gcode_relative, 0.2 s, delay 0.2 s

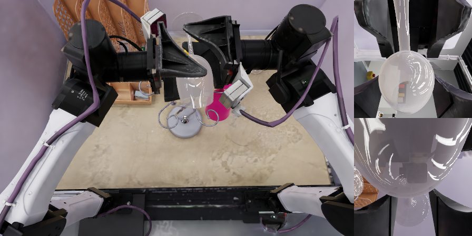R 343 7 475, 1 100 1, -1 -1 100, 47. L 257 -6 468, 4 -100 -1, 1 -1 100, 69. Camera 74 32 801, 31 1 -95, -2 -100 -1

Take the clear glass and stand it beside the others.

T1 G91 G1 X0.3 Y-0.1 Z-1.0 A0.0 B-0.2 C0.0 S46.5
T2 G91 G1 X0.0 Y0.0 Z0.0 A0.0 B0.0 C0.0 S28.0
